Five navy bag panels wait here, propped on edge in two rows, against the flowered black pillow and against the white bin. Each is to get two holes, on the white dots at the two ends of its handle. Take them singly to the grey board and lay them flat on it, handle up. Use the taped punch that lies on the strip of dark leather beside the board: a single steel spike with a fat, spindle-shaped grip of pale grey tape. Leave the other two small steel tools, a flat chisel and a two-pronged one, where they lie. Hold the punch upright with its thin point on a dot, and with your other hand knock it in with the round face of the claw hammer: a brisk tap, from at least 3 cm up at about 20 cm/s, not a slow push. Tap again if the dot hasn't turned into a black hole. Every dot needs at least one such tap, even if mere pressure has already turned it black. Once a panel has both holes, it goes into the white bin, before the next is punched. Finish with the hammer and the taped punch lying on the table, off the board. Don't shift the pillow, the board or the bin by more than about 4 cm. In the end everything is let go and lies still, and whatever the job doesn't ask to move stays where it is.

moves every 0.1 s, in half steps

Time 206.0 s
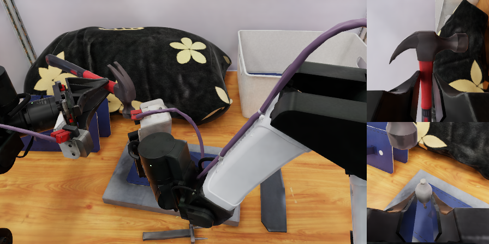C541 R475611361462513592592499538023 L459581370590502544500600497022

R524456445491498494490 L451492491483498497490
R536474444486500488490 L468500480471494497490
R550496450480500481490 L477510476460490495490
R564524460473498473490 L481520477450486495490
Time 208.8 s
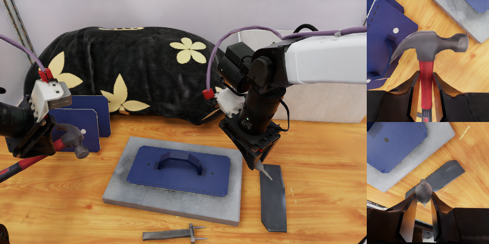C541 R536618350494598517577494564023 L429610355547576545553516417022

R562566450458488479490 L498584478466484492490
R560570448460490481490 L498576480470484491490
R556576443460490481490 L497568486472486491490
R543560445467492486490 L501546486478490492490
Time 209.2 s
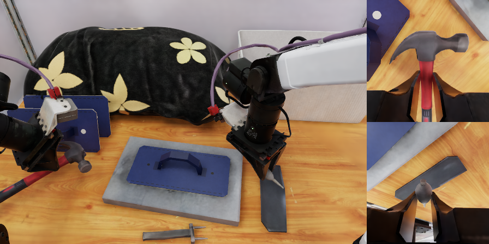C541 R542626348501600506574496567023 L427622354544581538559506419022

R532556453472494489490 L503536483482492491490
R525550461478496492490 L507528480486494492490
R523546461480496493490 L510524478486496490490
R523544459480498493490 L511526473484496491490
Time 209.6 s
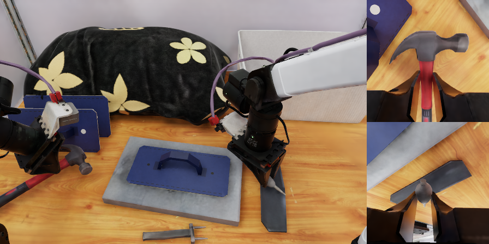C541 R544631347502600503573496568023 L426625356543581539560506420022

R521536459480498493490 L511524473484496491490
R519530462481500495490 L511526473484496491490
R519526460480500493490 L511528472484498491490
R521522458480500493490 L511528472484498491490
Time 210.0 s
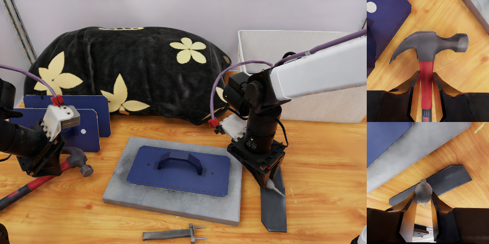C541 R544633348502600504573496568023 L426628356543581539561506421022

R521520458480500493490 L513528471484498493490
R520520456479500494490 L513528471484498493490
R522520455479500494490 L513528471484498493490
R521516458480500493490 L513524471484498491490
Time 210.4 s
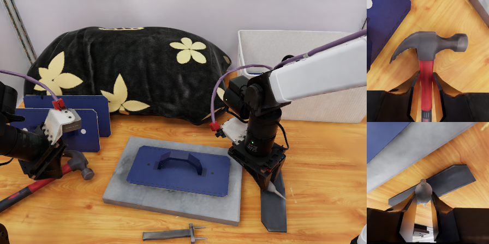C541 R545635346503600501573497568023 L426630356543581539561506421022

R515508469485498495490 L515520469484500491490
R507500480491498498490 L515516469484500491490
R507500482491500498490 L515514469484500491490
R505500485494500499490 L515512469484500491490
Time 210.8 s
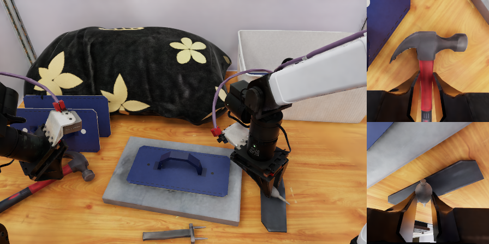C541 R546635343504600496573500569023 L426631356543581539561506421022

R503500493 L515512469484500491490
L515512469484500491490
L515510469484500491490
L515508471486500490490
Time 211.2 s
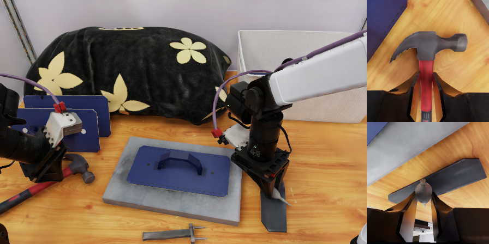C541 R546635343504600495573500569023 L426632355543582537561504421022

L514506477488500492490
L512502486493500493490
L509498494497500494490
L506498499
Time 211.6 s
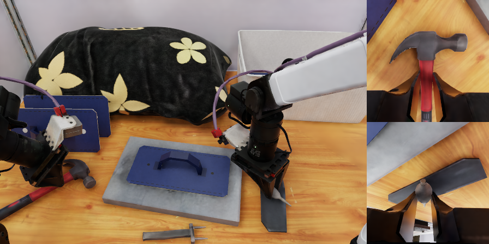C541 R546635343504600495573500569023 L427633352545583534562498421022

L504496501
L502498502
hold
hold
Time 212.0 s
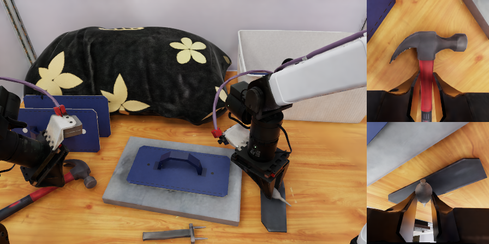C541 R546635343504600495573500569023 L427633352546582533562498421022

hold
R500500502500500500540 L500498502502500502540
R500500502500500500540 L498498502502500502540
R498498502502500500540 L498498502502500502540
R495496507502500502507 L494502499499500504508
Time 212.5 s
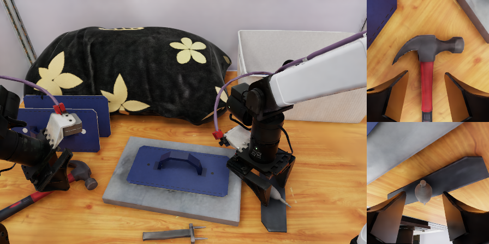C541 R547636342505600494573501569064 L428632353548581535561498421063

R493496507 L493506497
R495496507 L493506497
R495496507 L491506498
R495496507 L491506498
R495482507 L491490498
R495468507 L493472497
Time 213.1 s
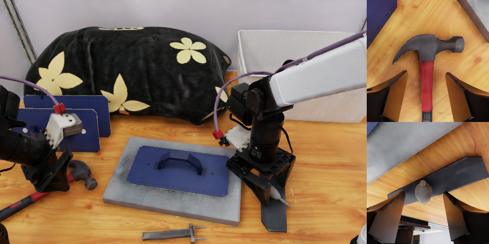C541 R547635342505600494573501569065 L428632352547581534561497421065

R487444508505496503500 L490446502503502506500
R483422507505494507500 L488418510512504508500
R467420510511488514500 L481422516523510516500
R453428509512482522500 L475440517528514521500
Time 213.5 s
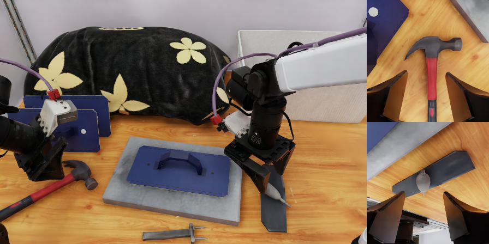C541 R544627345500600499572500570065 L427622354545580539559506420065

R439448509513474528500 L468464514533518524500
R430462509514470532500 L463474521536520528500
R424468516517468536500 L460476526542522529500
R417468524522468541500 L462482527544524530500
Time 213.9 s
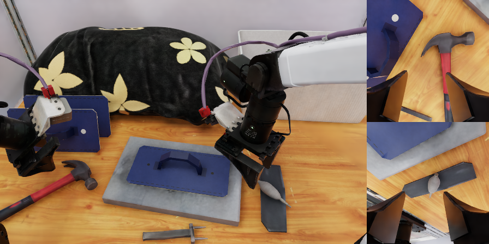C541 R536622345488599502562506579065 L423617357540577550550527418065

R411466533526468544500 L462484527545524532500
R407464538527466546500 L463482533547526532500
R405464536527466546500 L464478537549526532500
R405464534527466546500 L465476539550526529500
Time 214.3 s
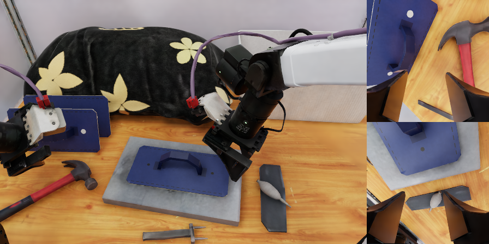C541 R525619349469595508549509587065 L417615360535571561537549421065

R401462535529466547500 L470472538552528529500
R401460535529466547500 L475468539552530529500
R404462532529466547500 L481472538552532527500
R414468528526468542500 L486478535548530526500
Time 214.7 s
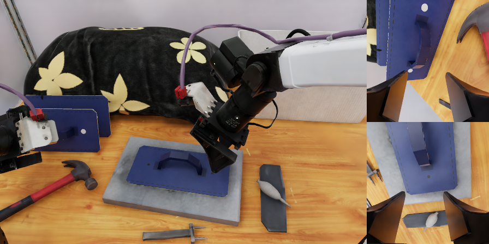C541 R514616353451586511535507594065 L411613364533562571522568430065

R425472522523474536500 L493484528542526521500
R436484516518478531500 L500494522538524517500
R445492512515482526500 L501500518534522516500
R453498509512484522500 L503504514529518513500
